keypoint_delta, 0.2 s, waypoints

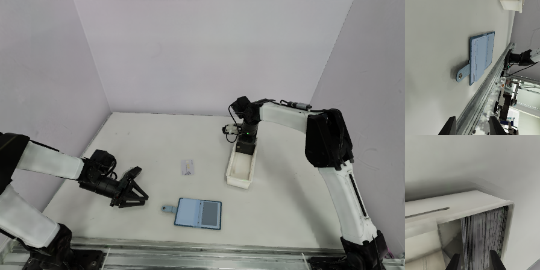R 209 590 668, 12 90 41, 28 -43 86, 25. L -191 599 368, 88 47 -9, 47 -88 -4, 32. Camera 664, 1 65 76, 100 -2 0

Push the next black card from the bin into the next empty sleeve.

R499507503505499500503504493 L500500500498505501502497500
